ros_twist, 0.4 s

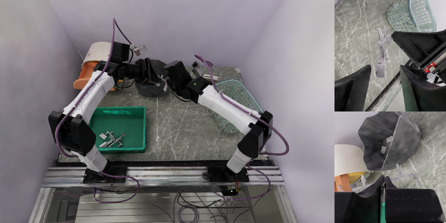R 395 -15 276, 86 1 -52, -39 -65 -65, 4. L 372 63 294, 38 -78 -49, -36 -61 70, 50. Camera -125 37 852, 51 -4 -86, -1 -100 4

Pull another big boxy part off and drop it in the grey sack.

right_twist: {linear: {x: 0.000, y: 0.000, z: 0.000}, angular: {x: 0.00, y: 0.00, z: 0.00}}
right_gripper: {position: 0.001}
left_twist: {linear: {x: -0.003, y: -0.003, z: 0.000}, angular: {x: 0.00, y: 0.01, z: 0.00}}
left_gripper: {position: 0.009}
